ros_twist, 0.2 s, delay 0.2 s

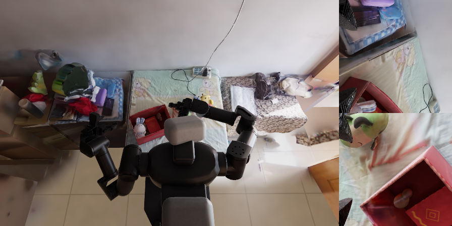R 483 7 147, 40 23 -89, 23 91 33, 92. L 374 448 222, 75 -29 -59, -38 -92 -3, 92. Camera -187 48 1382, 46 1 -89, 0 -100 -1

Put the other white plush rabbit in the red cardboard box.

right_twist: {linear: {x: 0.019, y: -0.176, z: -0.017}, angular: {x: -0.30, y: 0.12, z: -0.49}}
right_gripper: {position: 0.092}
left_twist: {linear: {x: 0.000, y: 0.000, z: 0.000}, angular: {x: 0.00, y: 0.00, z: 0.00}}
left_gripper: {position: 0.092}
